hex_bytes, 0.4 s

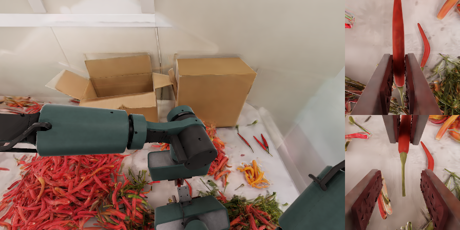R 21 507 161, -12 77 62, 98 0 20, 32. L 15 497 206, 0 100 0, 99 0 12, 8. Base. Camera 559, -1 71 70, 100 1 0

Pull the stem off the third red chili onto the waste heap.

80F80D81B81D7F2801FFF7FE7FA801800800800F58800800800
